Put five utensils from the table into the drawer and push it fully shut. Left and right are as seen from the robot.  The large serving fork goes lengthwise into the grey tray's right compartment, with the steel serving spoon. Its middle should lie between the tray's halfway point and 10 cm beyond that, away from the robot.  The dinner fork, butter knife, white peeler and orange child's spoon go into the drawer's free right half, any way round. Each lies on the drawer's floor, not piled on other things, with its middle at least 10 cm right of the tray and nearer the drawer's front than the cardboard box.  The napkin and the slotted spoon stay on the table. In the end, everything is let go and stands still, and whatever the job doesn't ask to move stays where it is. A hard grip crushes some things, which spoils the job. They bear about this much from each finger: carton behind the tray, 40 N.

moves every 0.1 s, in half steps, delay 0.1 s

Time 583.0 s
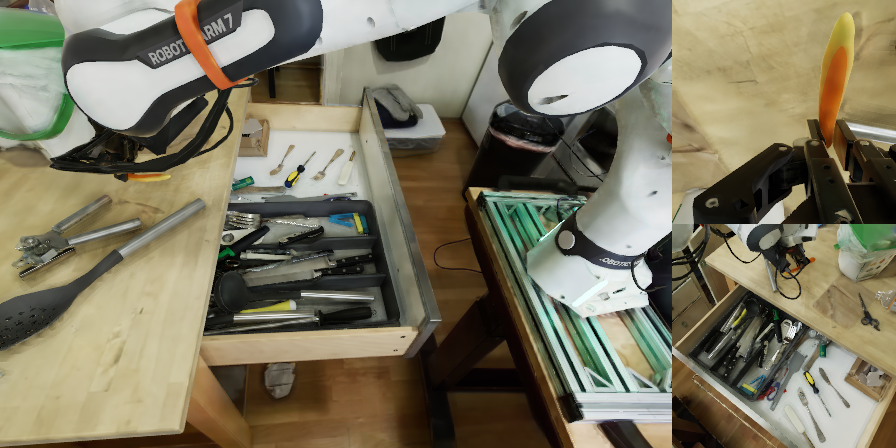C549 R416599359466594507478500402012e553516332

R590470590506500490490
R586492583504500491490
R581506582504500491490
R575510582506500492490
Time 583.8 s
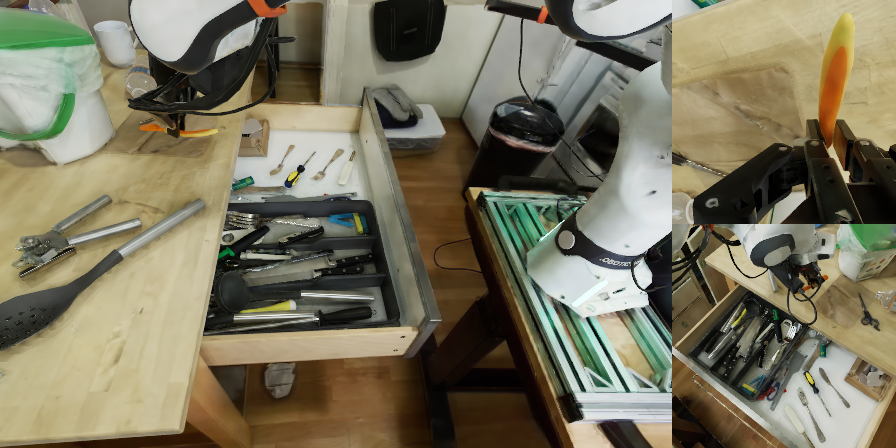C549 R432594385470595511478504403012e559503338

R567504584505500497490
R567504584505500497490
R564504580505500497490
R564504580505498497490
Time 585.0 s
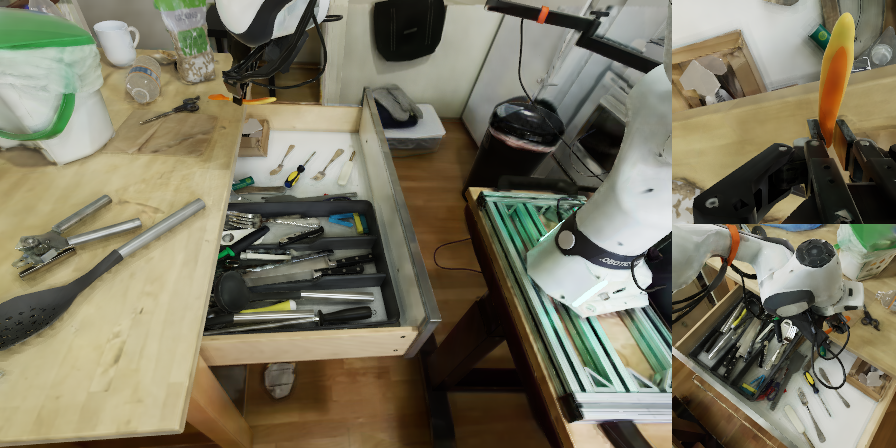C549 R454597423473595518477511403012e564498350

R557506576
R557508576
R555510575502500499490
R553514575504500499490
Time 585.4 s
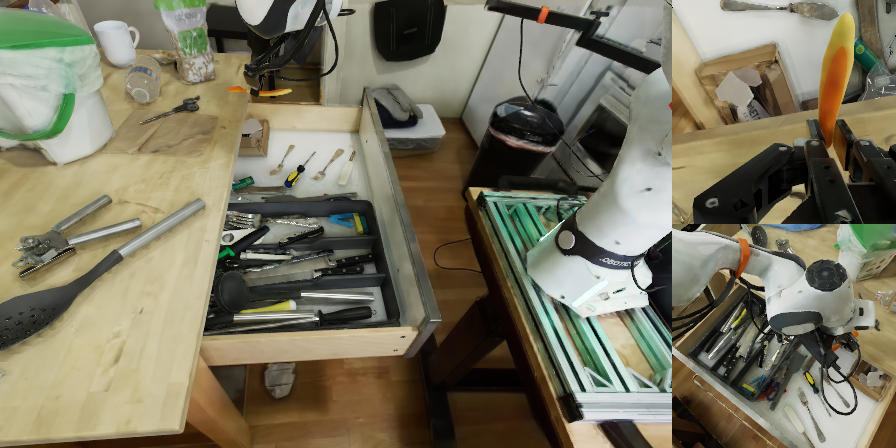C549 R461598436474594519477513404012e566498355

R551520576
R548524572
R544534575504500501490
R543542578
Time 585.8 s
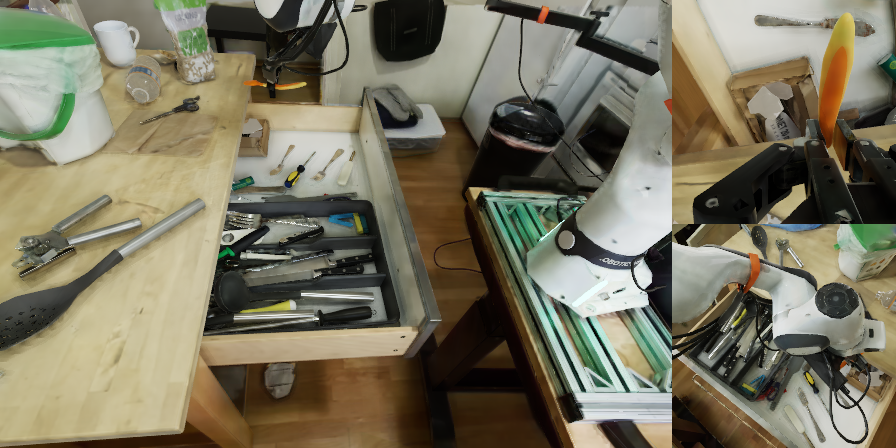C549 R469600448474594521477515404012e567498359

R540548576
R538556575504500501490
R536560573506500500490
R529560573506500500490
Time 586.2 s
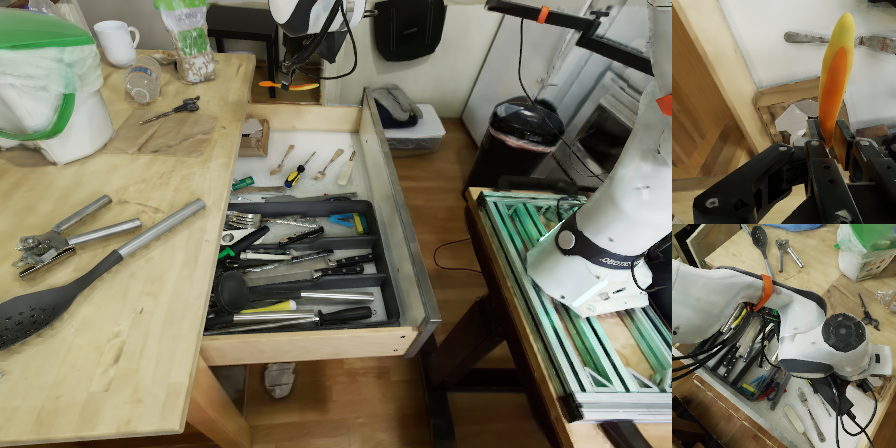C549 R476606458475594522476516404012e567501365

R526568568
R521574567506498500490
R519576563506498500490
R515584558506500500490
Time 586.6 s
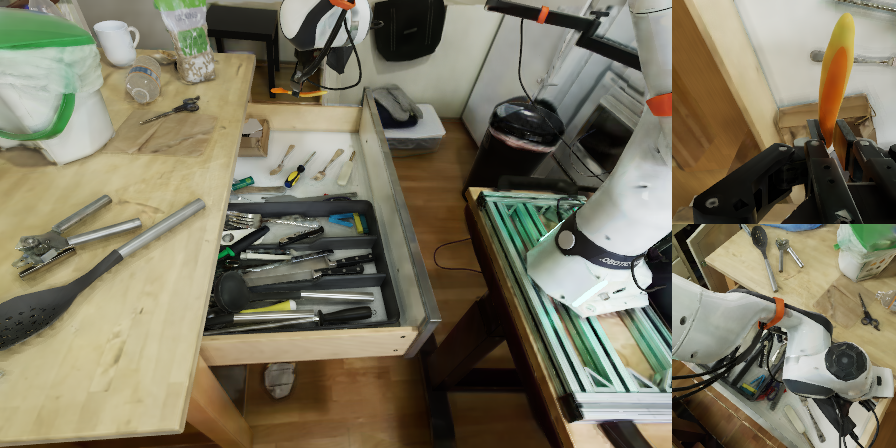C549 R481615467475594524476518405012e565506370

R514588554
R511590549506500500490
R508594546506500500490
R504596540506500500490
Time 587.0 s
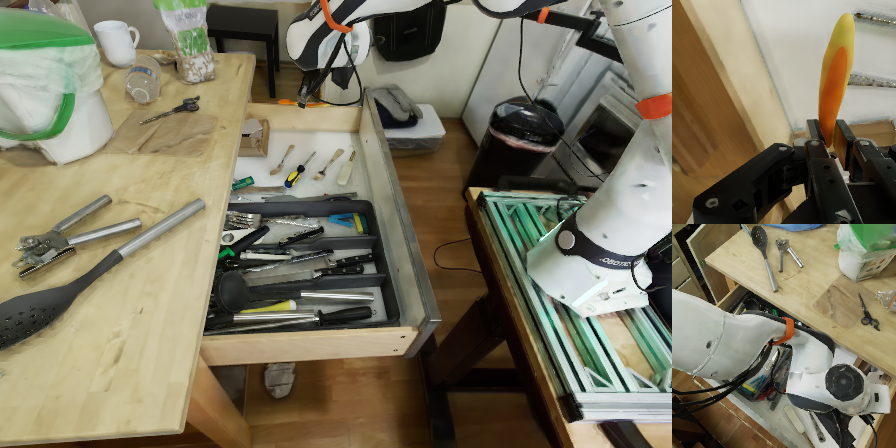C549 R485627474476593526476520405012e563513376

R503596536506500500490
R500598533506498500490
R499594529506498500490
R496586526
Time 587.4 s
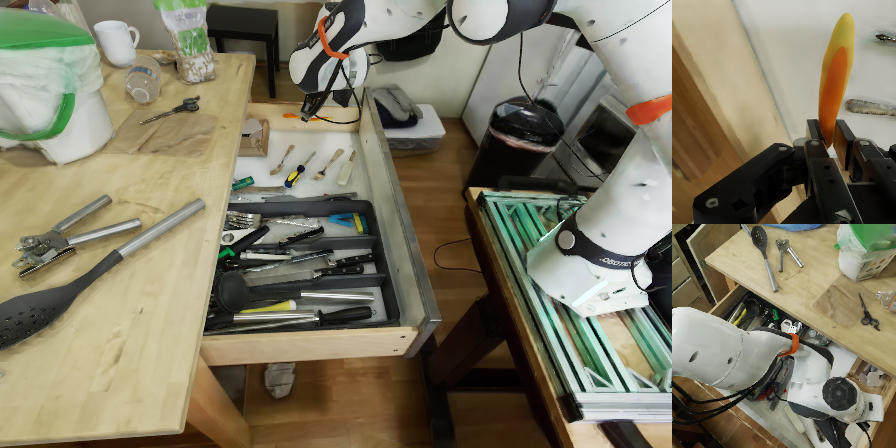C549 R487641477476593528476522405012e561522380

R495564522
R495552520
R494544516
R493540514
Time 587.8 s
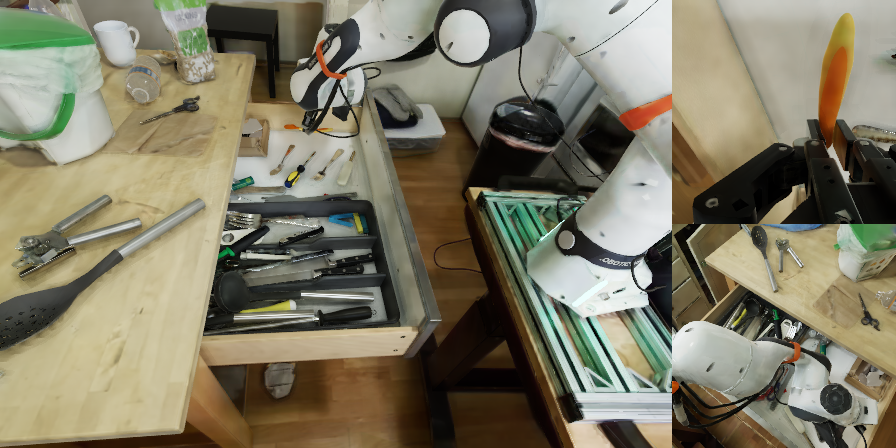C549 R487650478477593528476523406012e560530382

R495536514
R497534513
R497526513
R499526511
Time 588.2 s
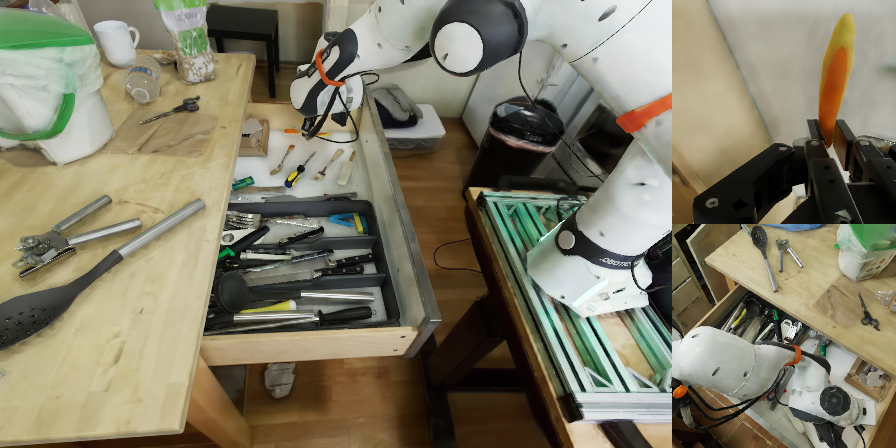C549 R486655479476593528476523406012e560534383

R499526511
R499526511
R499526511
R499520511
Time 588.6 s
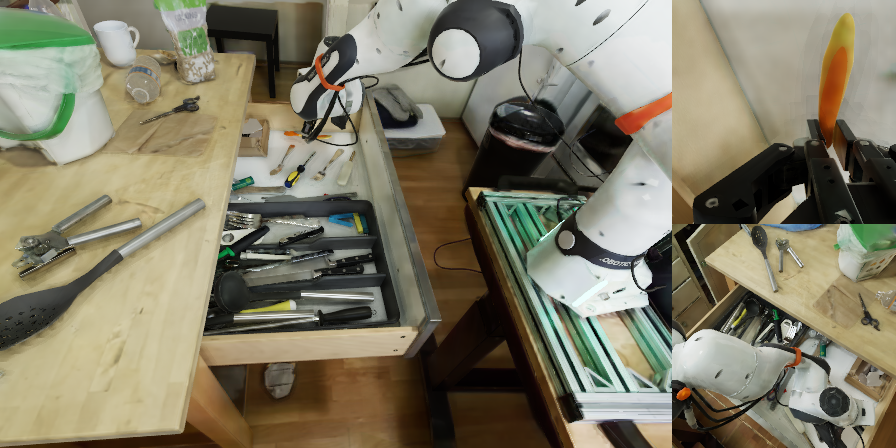C549 R486657479476593528476523406012e560536384

R498516509
R498512509
R500510508
R500508508
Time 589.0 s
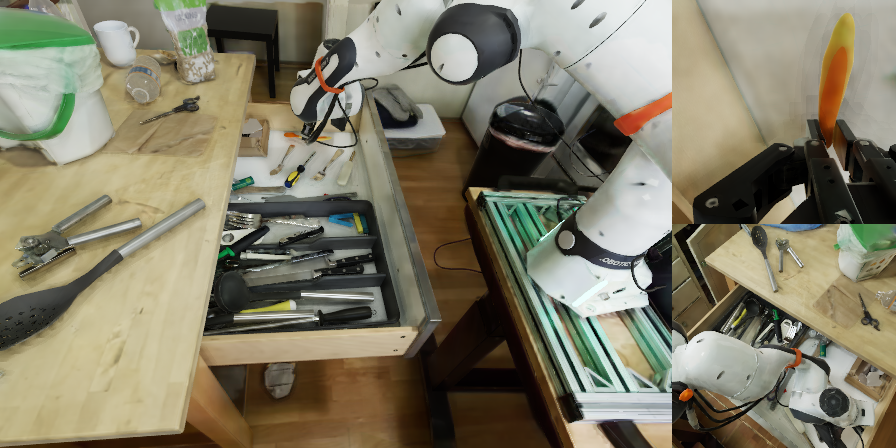C549 R486658479476593529476523406012e560537384

R500508508
R502508506
R501508504
R501504502
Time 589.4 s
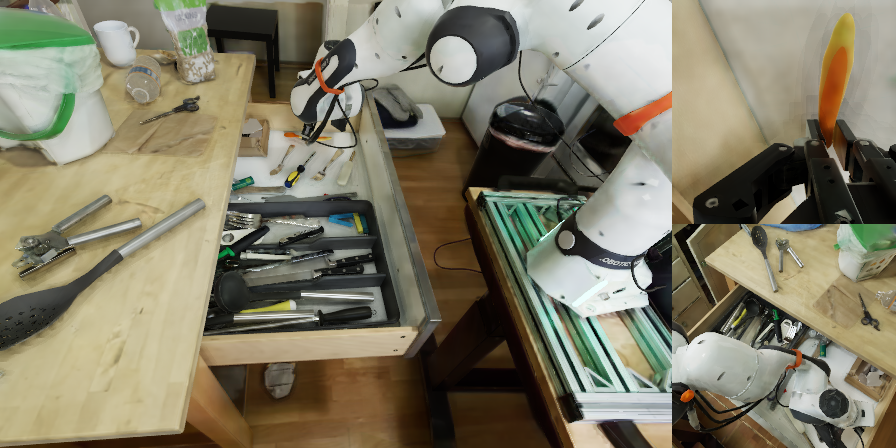C549 R486659480476593529476523406012e560538384

hold
hold
hold
hold
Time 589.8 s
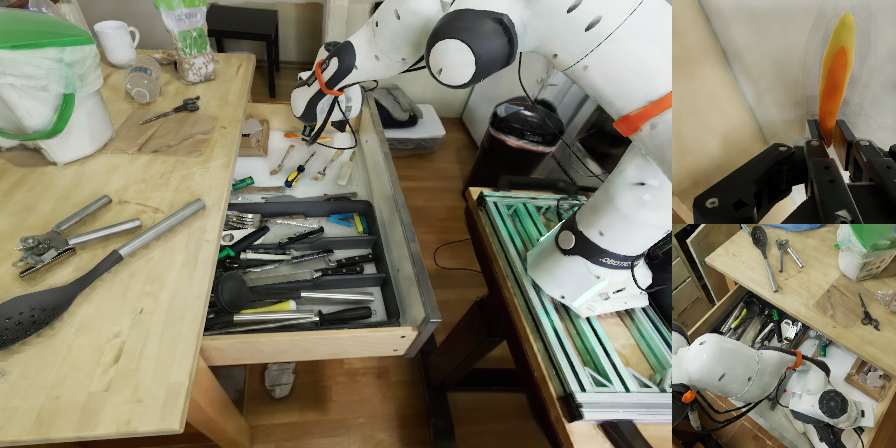C549 R486659480476592529476524406012e560539384

hold
hold
R501500498500500500518
R501500498500500500518
R502500499500500500518
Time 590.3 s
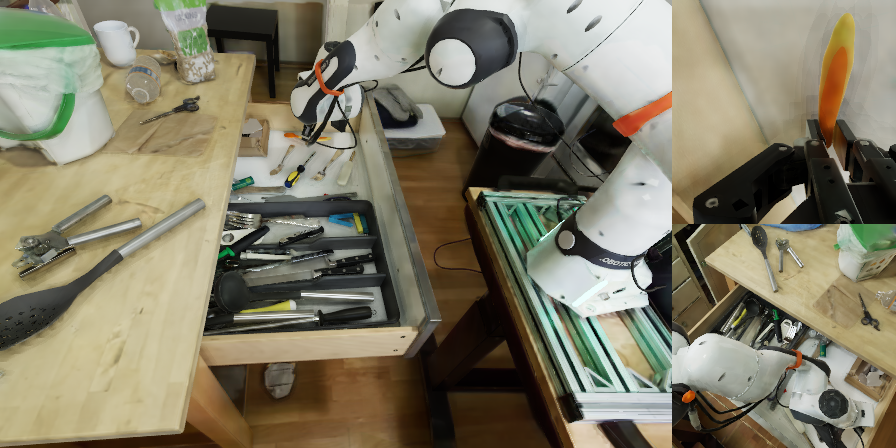C549 R486659480476592529476524406016e560539384

R502500499500500500510
hold
hold
hold
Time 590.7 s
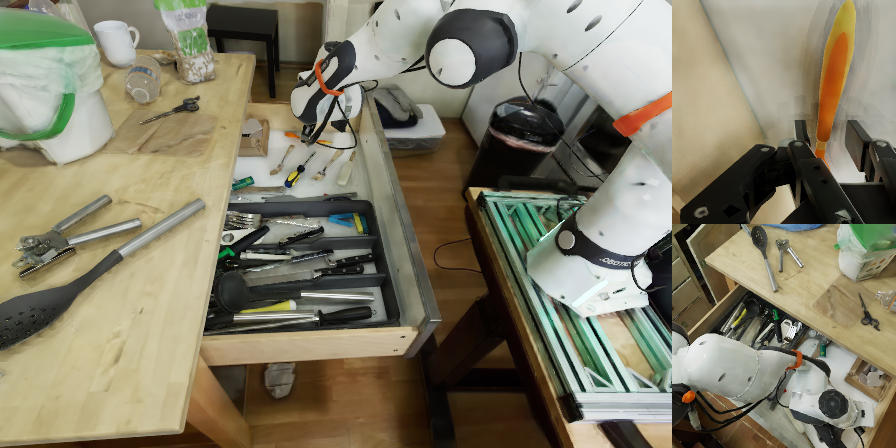C549 R486659480475592530476524406030e560539384

hold
hold
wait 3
R506466498
R512434499
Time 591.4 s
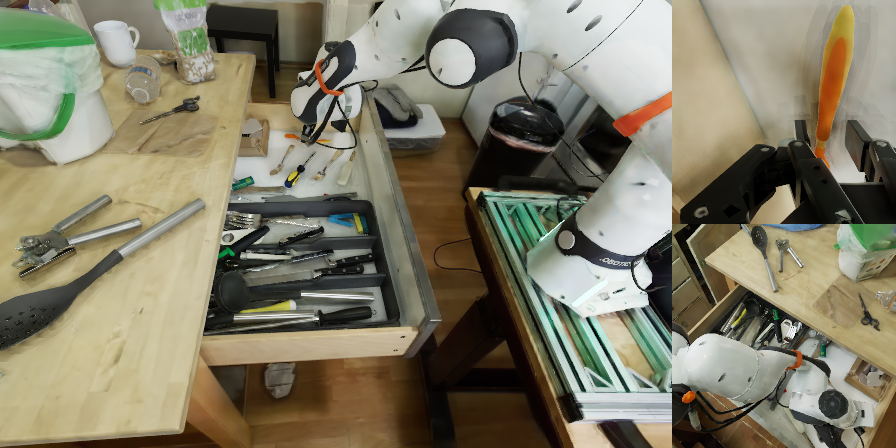C549 R486659480475592530476524406030e560538384

R523394494498498499500
R534364489495496497500
R552350478490494494500
R565350465487492491500
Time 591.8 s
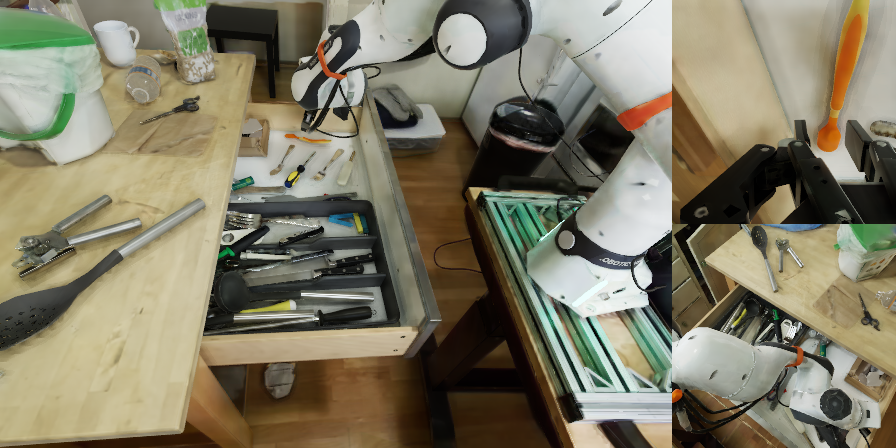C549 R487647482473591531477525406030e562529383

R583360452485490491500
R594368440485488489500
R608384431485488489500
R617394424485488489500
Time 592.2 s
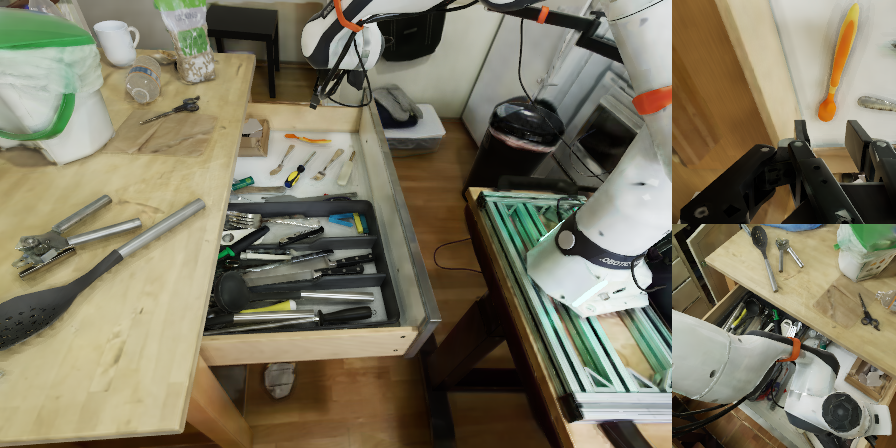C549 R494626480473593526482522404030e568511380

R616414422487490489500
R614430423487490491500
R605444425488492493500
R603456428490492492500
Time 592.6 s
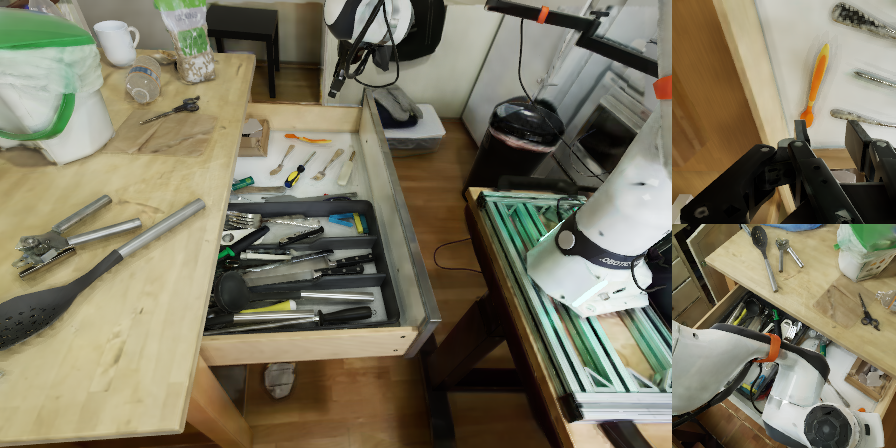C549 R508614473473594521487518402030e578495375

R604462430490492492500
R600466433490492492500
R600470433490492494500
R602474432490492494500
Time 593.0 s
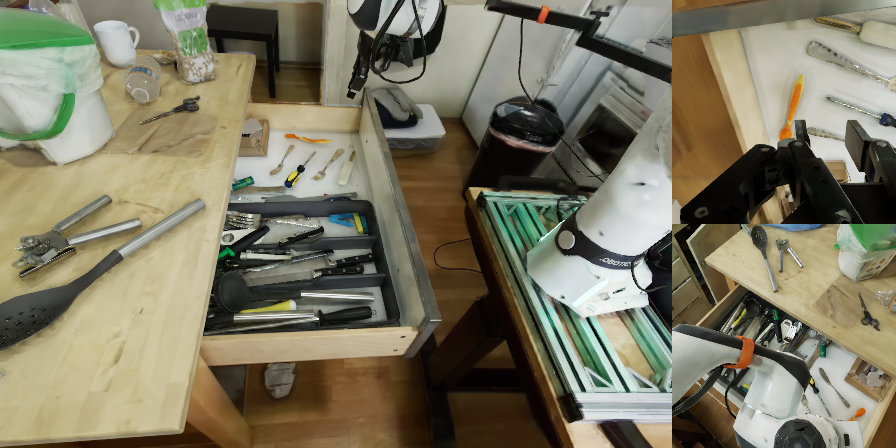C549 R520610465475595517492515402030e587486371

R600476433490494494500
R601482435490494494500
R601484435491494496500
R597488438491494496500
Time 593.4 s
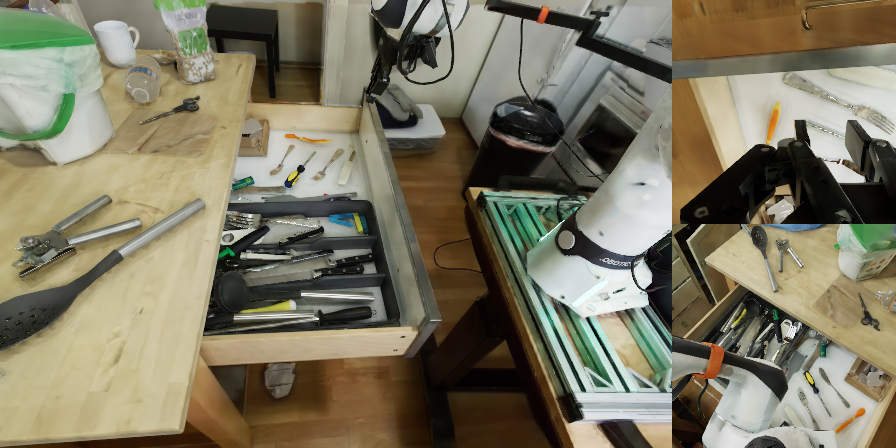C549 R533609457476596513496512401030e595480367

R596496438491494496500
R594504440491494498500
R590510441493494498500
R583524445493494498500
